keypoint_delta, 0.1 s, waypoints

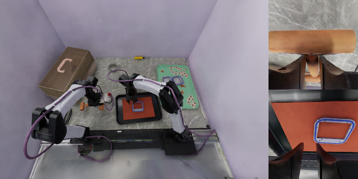R -3 800 358, -4 100 3, 100 4 8, 27. L -249 768 328, 24 97 0, 6 -1 -100, 23. Camera 862, 2 86 50, 100 -2 0

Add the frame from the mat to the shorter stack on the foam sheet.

R504508496507502488516498488 L500503501502499524504498479
